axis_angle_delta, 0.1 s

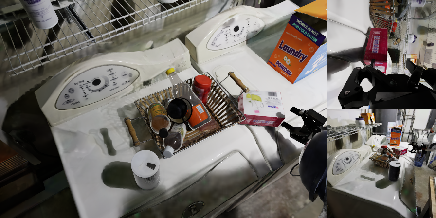R 448 -386 91, 91 40 -8, 7 4 100, 83. Camera 197 179 773, 53 -20 -83, -36 -93 0

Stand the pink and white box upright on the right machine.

position: -0.9 -0.2 -1.2; rotation: 0.77 0.62 -0.15 1.1; gripper: 8.4
